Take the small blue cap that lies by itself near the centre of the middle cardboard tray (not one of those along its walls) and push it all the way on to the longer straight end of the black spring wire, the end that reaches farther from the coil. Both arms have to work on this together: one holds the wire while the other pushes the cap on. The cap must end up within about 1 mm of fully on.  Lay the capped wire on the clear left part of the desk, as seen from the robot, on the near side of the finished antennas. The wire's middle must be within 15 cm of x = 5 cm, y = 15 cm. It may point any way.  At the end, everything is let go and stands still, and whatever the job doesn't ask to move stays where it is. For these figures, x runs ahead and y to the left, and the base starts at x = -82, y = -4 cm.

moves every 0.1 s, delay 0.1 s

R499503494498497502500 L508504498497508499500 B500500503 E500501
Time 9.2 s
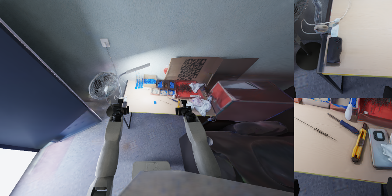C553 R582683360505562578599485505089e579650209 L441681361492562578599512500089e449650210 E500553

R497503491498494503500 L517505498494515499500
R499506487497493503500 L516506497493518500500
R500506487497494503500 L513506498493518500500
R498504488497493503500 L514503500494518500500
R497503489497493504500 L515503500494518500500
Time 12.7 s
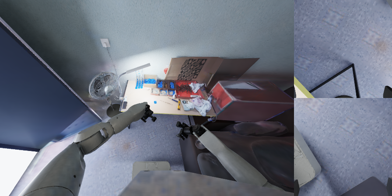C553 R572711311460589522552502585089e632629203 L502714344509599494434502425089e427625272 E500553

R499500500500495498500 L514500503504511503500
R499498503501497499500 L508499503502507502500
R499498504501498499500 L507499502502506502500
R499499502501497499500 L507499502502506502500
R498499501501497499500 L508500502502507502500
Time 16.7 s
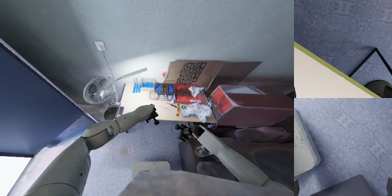C553 R572715308462591516541501591089e636630206 L510719343501600500417501445089e434627275 E500553

B518491500
B519491500
B519491500
B519491500
B519491500
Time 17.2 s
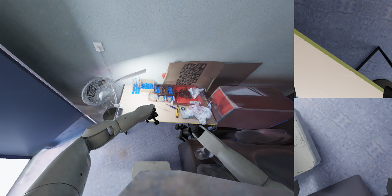C554 R573715308462591516541501591089e636629206 L511719344501600500416501445089e435626276 E500553

B519492500
B519492500
B518492500
B518491500
B518491500
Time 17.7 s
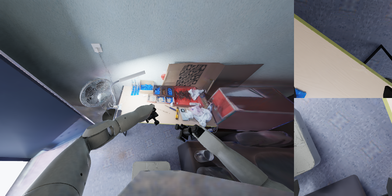C553 R568713308462591516541501591089e632627207 L506717344501600500416501445089e430624276 E500553

B518491500
B519491500
B519492500
B519492500
B519492500
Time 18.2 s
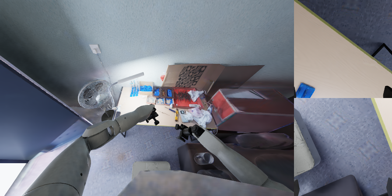C553 R570713307462591517543501590089e631628203 L509718344501600500415501447089e431625278 E500553

B519491500
B518491500
B518491500
B518491500
B519491500
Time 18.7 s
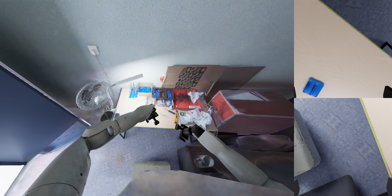C553 R570713308462591517543501590089e631627205 L509717346501600500415501447089e431624279 E500553

B519492500
B519492500
B519492500
B518491500
B518491500
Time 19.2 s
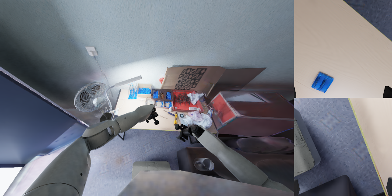C553 R571717306462591516541501591089e634632205 L509721342501600500416501445089e433629274 E500553

B518491500
B519491500
B519492500
B519492500
B519492500
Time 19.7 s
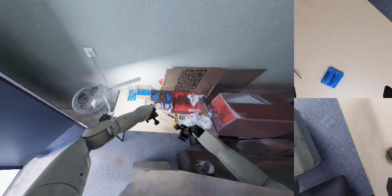C552 R568711311462591516541501591089e631625209 L506715348501600500416501446089e430622280 E500553

B518491500
B518491500
B518491500
B519491500
B519491500
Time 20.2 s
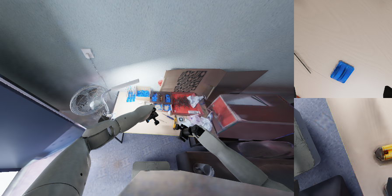C554 R571716306462591516542501591089e634630204 L509720342501600500416501446089e433627274 E500553

B519492500
B519492500
B518492500
B518491500
B518491500
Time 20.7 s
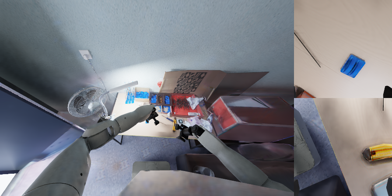C553 R573719306462591516542501591089e636634204 L512723343501600500416501446089e435631275 E500553

B519491500
B519491500
B519492500
B519492500
B518492500
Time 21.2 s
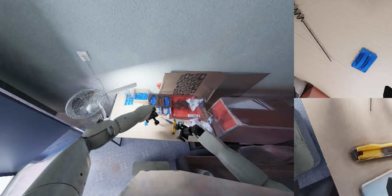C553 R573716309462591516541501591089e637630207 L511720344501600500417501445089e435627276 E500553

B518491500
B518491500
B519491500
B519491500
B519491500
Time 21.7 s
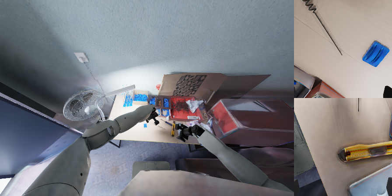C554 R575716307462591516541501591089e638631206 L513720343501600500417501445089e437628275 E500553

B519492500
B518492500
B518492500
B518491500
B518491500
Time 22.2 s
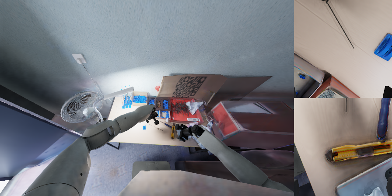C553 R576713307462591516542501591089e638628205 L514717344501600500416501446089e437625276 E500553

B519491500
B519491500
B519492500
B519492500
B519492500
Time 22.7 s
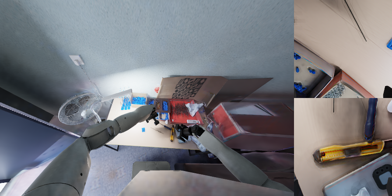C553 R574713309462591516541501591089e637628208 L511717345501600500417501445089e436625277 E500553

B518491500
B518491500
B518491500
B519491500
B519492500
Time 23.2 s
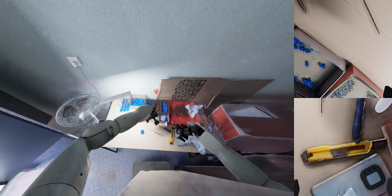C553 R574715308462591516541501591089e637629207 L511719344501600500416501445089e436626276 E500553

B519492500
B519492500
B518491500
B518491500
B518491500
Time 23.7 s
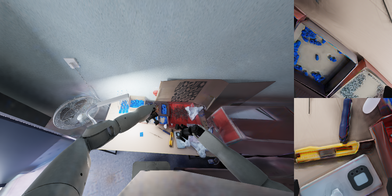C553 R575716307462591516541501591089e638630206 L513720344501600500416501446089e437627276 E500553

B518491500
B519492500
B519492500
B519492500
B519491500
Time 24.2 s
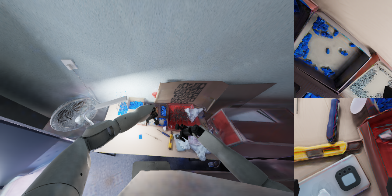C553 R570712305462591516541501591089e633626204 L508716341501600500416501445089e432623273 E500553

B518491500
B518491500
B518491500
B519491500
B514493500
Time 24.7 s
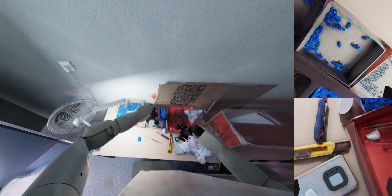C553 R573715310462591516542501591089e635630208 L511720347501600500416501446089e434627279 E500553

B510495500
B505497500
hold
hold
hold
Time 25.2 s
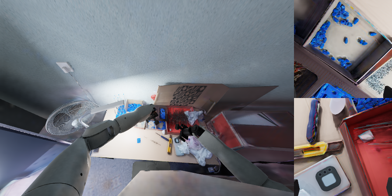C553 R569715307462591516541501591089e632629205 L507719343501600500416501446089e432627275 E500553

L499514497500503501460
L499529493500505501460
L500535491500506501460
L502526490499504500465
L502521493499502500481
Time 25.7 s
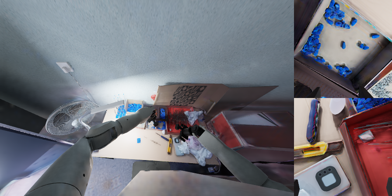C553 R569715307462591516541501591089e632629205 L506728342500600501413500451032e435628275 E500553

L501518497500502500494
L501517498
L502515497
L501513497
L501511496499501500500
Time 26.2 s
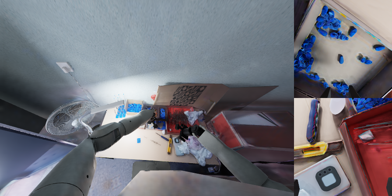C553 R569715307462591516541501591089e632629205 L507736342500600501412500452018e439630274 E500553

L501509496
L501509497
L501509497
L501509497500502500500
L502506496
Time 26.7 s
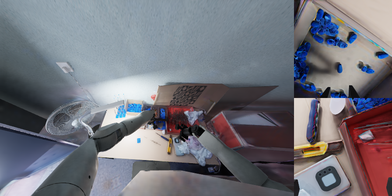C553 R569715307462591516541501591089e632629205 L507740341500600501412500453018e442630273 E500553

L501503497
L501502498
L501501498
L501501498
L501501498
L501501498
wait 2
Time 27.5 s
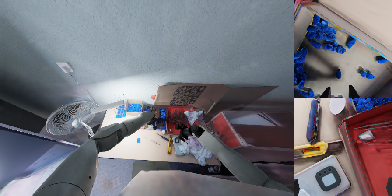C553 R569715307462591516541501591089e632629205 L507741341500600501411500454018e442631273 E500553

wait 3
L500504500
L501507499
L502508498
L502508497499500499500
L502508499
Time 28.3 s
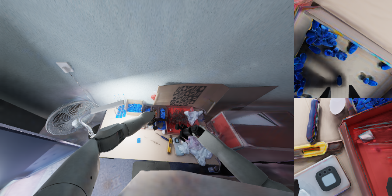C553 R569715307462591516541501591089e632629205 L507744340500600500411501455018e444631273 E500553

L501508499
L501505499
L502502499
L502501499
hold
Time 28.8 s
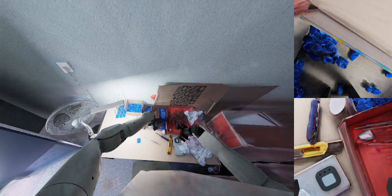C553 R569715307462591516541501591089e632629205 L508746340500600500411500455018e446632273 E500553

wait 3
L501501499
hold
L502501499
hold
L501501499
hold
hold
L502501499500500500482
L501501499500500500482
L499501498499499501494
L498501499499499500495
L498501499500500500495
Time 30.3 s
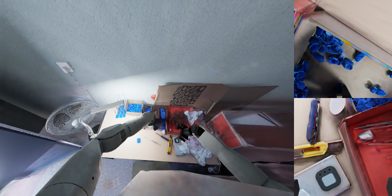C553 R569715307462591516541501591089e632629205 L509746340501600500411501455006e446632273 E500553

L498501499500500500495
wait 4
L498486499
L496471499502499499495
L495466502503498498495
L487469503507496496495
